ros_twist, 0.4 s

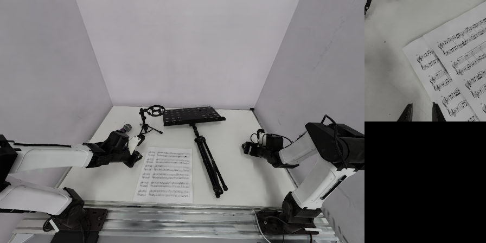R 369 -393 26, 79 8 -61, 4 98 17, 94. L 263 225 65, 53 -36 -77, -57 -82 -1, 24. Camera -169 14 676, 76 -1 -66, 1 -100 2

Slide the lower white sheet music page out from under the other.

right_twist: {linear: {x: 0.000, y: 0.000, z: 0.000}, angular: {x: 0.00, y: 0.00, z: 0.00}}
right_gripper: {position: 0.094}
left_twist: {linear: {x: -0.048, y: -0.045, z: -0.017}, angular: {x: 0.16, y: 0.24, z: -0.07}}
left_gripper: {position: 0.009}
